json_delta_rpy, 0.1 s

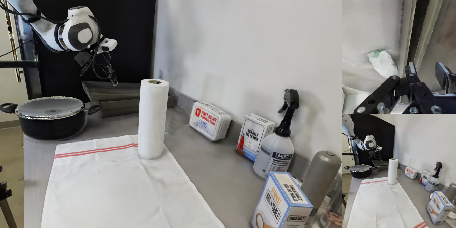R 657 424 186, 44 11 -89, -3 99 11, 34. Camera 337 -531 448, 54 75 -39, 83 -55 9

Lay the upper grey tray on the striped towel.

{"arm": {"position": {"x": 9.4, "y": 4.1, "z": -4.1}, "rotation": {"roll": -0.8, "pitch": -0.5, "yaw": -0.1}}}
